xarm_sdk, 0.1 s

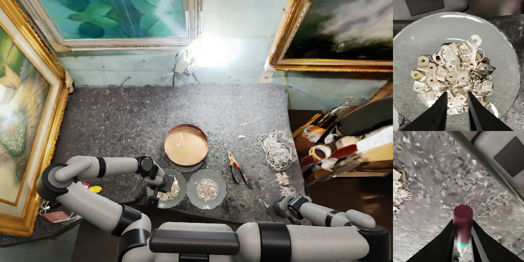R 192 -319 41, 14 12 -98, -65 76 0, 16. L 264 156 65, 0 0 -100, 21 98 0, 21. Camera -48 -11 1160, 48 3 -88, 5 -100 0
right.set_servo_cartesian([192.0, -318.8, 41.0, -179.8, 10.8, -139.2])
right.set_gripper_position(154)
left.set_servo_cartesian([263.5, 156.1, 64.6, 179.9, 0.2, 167.9])
left.set_gripper_position(197)

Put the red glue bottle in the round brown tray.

right.set_servo_cartesian([191.9, -319.0, 41.0, -179.8, 10.9, -139.2])
right.set_gripper_position(32)
left.set_servo_cartesian([252.4, 144.3, 62.2, 179.8, 0.0, 164.5])
left.set_gripper_position(199)
